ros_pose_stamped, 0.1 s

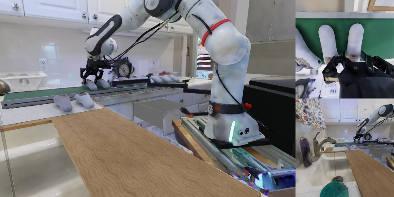R 582 -573 81, 25 -26 -93, 89 45 11, 66. Camera 400 591 237, -16 -96 -22, -99 17 0
pose: {position: {x: 0.5821, y: -0.5728, z: 0.0813}, orientation: {x: 0.523, y: 0.833, z: -0.044, w: 0.177}}
gripper: {position: 0.0658}

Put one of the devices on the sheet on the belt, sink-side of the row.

pose: {position: {x: 0.5822, y: -0.5721, z: 0.0797}, orientation: {x: 0.523, y: 0.833, z: -0.044, w: 0.176}}
gripper: {position: 0.0760}
